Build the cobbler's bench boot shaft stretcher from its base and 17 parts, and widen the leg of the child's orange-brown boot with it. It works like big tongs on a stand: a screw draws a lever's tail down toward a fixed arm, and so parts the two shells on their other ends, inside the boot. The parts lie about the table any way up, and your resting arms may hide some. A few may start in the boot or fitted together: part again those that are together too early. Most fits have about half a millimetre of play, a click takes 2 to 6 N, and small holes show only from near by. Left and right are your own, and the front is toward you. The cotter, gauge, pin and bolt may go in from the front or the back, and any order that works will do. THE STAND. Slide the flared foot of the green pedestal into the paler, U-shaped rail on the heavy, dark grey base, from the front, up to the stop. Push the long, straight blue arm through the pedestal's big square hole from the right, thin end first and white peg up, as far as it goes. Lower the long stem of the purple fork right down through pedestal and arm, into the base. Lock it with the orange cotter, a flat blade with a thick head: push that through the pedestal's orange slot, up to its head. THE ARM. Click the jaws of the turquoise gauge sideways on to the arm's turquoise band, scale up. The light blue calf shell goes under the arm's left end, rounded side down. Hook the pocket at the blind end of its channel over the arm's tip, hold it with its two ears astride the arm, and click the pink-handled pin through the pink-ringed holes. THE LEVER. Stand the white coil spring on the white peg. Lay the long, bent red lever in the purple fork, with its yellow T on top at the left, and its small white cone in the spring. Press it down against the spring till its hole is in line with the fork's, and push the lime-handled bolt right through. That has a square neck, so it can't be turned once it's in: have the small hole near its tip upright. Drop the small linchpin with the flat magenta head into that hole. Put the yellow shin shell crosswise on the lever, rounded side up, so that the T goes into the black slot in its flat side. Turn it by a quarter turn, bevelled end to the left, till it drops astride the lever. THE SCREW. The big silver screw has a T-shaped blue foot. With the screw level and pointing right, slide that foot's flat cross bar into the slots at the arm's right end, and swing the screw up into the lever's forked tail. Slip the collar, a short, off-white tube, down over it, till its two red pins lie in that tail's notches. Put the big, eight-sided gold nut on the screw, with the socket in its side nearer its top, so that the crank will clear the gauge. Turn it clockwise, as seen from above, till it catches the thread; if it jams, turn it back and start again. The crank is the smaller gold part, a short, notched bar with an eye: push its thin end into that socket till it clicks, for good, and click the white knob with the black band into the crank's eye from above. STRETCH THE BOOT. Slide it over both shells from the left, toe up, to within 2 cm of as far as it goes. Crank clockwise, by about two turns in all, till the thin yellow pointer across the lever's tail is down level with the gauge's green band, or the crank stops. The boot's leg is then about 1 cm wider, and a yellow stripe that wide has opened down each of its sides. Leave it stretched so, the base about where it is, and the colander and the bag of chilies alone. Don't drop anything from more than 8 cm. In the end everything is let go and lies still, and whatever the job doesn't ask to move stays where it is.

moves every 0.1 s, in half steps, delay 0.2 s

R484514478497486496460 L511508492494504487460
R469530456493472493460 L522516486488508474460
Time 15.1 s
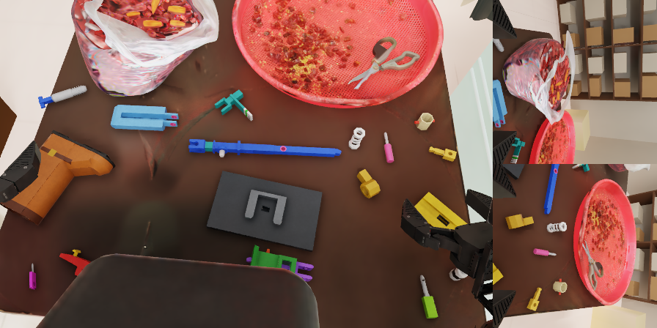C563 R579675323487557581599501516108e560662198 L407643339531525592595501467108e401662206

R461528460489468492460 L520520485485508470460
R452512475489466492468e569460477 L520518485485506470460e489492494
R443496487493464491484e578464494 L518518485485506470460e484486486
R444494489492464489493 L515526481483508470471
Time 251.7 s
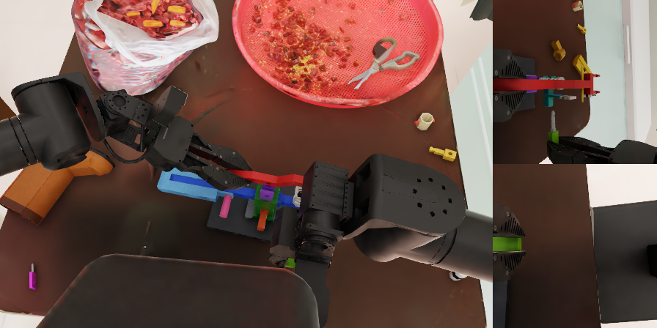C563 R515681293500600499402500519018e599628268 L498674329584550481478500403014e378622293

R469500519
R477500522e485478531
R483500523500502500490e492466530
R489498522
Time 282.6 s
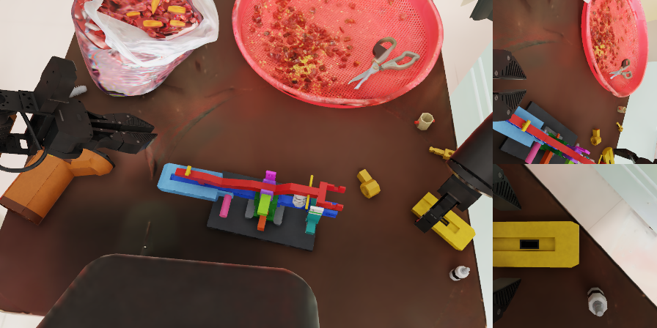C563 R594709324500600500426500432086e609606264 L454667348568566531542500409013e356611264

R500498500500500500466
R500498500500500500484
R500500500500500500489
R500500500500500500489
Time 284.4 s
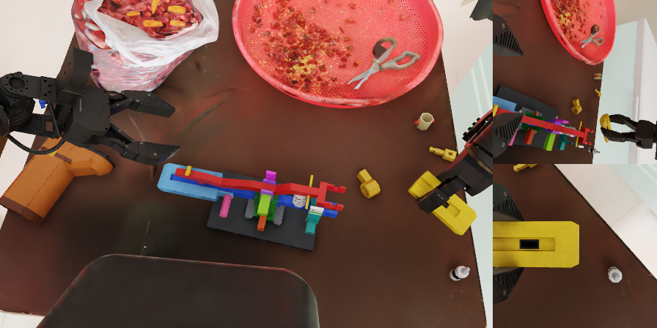C563 R583685326491599510429501429056e613598257 L469660345582556515517502401073e361619271

R474458516513494508490 L528490498503512493500
R462452518516492514490 L538486494505518491500
R457444523520492513490 L543484493504520489500
R455446525523492515490 L547482493504522489500e539538530
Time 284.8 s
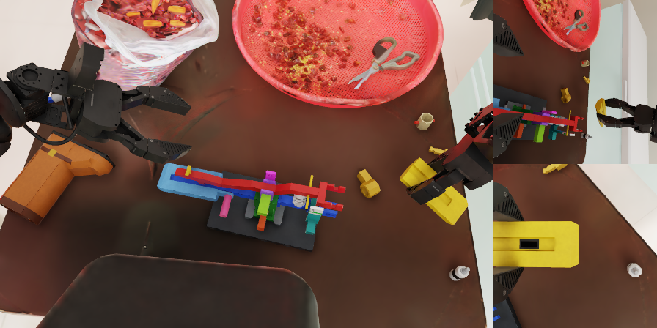C563 R576676328485597518432503427056e614595254 L475657344586550507506504400073e365624276

R454446528523490519490 L551480492506526487500e546542535
R469462521518492513490 L540482496504518489500
R467464523519490515490 L542482497504518489500
R456458531525488520490 L555476491506528487500
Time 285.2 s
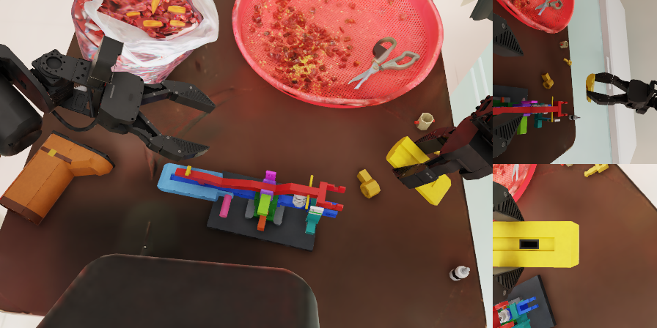C563 R567665334472591531436507423056e616594248 L485653342590543494489508401073e373630283

R457458533528488524490 L565476490508532485500
R458464531526488524490 L562474492508530485500
R462470530524490525490 L562476492506528485500
R465474532524490525490 L564476492506528485500
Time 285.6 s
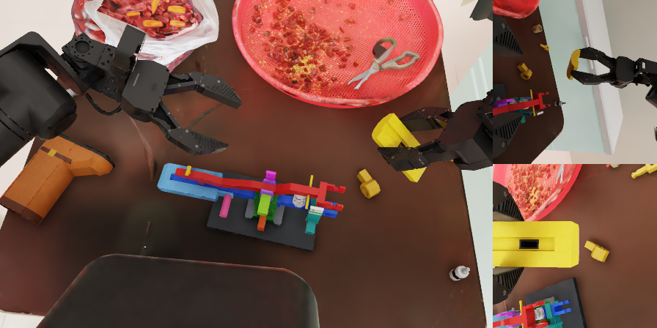C563 R558656340456578544442512419056e618595241 L495648340591535477471515406073e385635291

R467476532522490525490 L564476492506530485500
R468478529522490525490 L564474492508530485500e603510538
R471482523522492523490 L565486488506522489500e589510524
R474486516518494522490 L568494479503514491500
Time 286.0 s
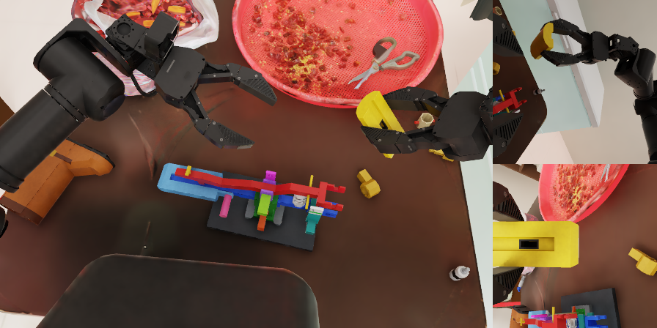C563 R549649347438559552447517417056e618596237 L508643337587527458452524415073e401637299

R481490511513496518490 L553500479501510494500
R475486510515494520490 L528502487502506498500
R465480510520492525490 L508502497
R464480502523492529490
